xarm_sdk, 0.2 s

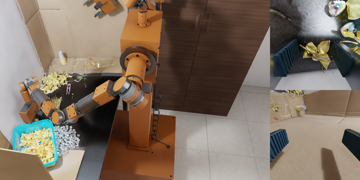R 376 -366 426, 78 -1 -63, 63 2 78, 88. L 612 233 2, 2 4 -100, 0 100 4, 51. Camera -106 989 1196, 10 -67 -74, -99 -14 0
right.set_servo_cartesian([375.6, -366.1, 425.7, 128.8, 1.3, 90.0])
right.set_gripper_position(850)
left.set_servo_cartesian([611.8, 233.2, 1.7, 177.7, 1.2, 179.9])
left.set_gripper_position(494)

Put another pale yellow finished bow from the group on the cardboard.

right.set_servo_cartesian([375.6, -366.1, 425.8, 128.8, 1.3, 90.1])
left.set_servo_cartesian([611.0, 233.3, 2.2, 177.5, 1.1, 180.2])
left.set_gripper_position(501)
